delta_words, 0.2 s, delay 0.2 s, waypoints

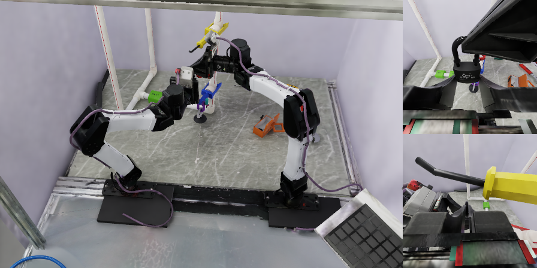R -45 809 1070, -97 2 23, 23 0 97, 8. L -53 896 1068, 24 0 97, 97 0 -24, 53. Camera 1165, -1 74 68, 100 1 0

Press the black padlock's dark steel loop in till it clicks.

R right 2 away 2 tipaway 0 close 8 L down 1 near 1 cw 8 close 42
